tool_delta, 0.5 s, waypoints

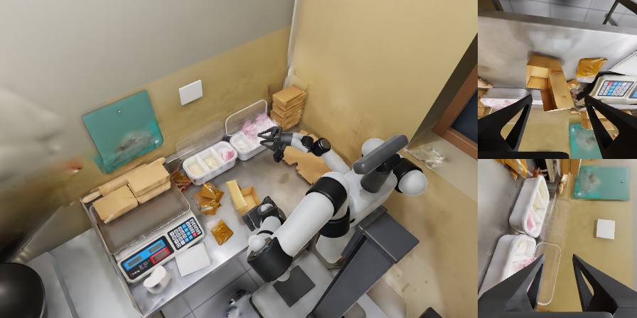R 102 1035 941, -94 25 25, -26 -97 0, 47. L 64 1113 620, -35 84 42, -75 1 -66, 89. Camera 1251, 0 78 63, 100 -1 0

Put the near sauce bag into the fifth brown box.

R393483455492458509504 L458521494479509461501
